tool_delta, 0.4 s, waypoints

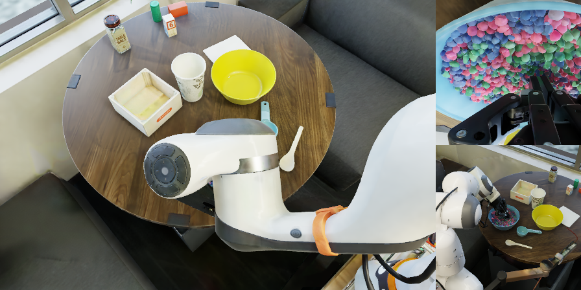R 13 617 307, 22 84 49, -91 -1 42, 6. Camera 666, 0 89 46, 100 0 0

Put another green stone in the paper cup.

R471502473496542490494
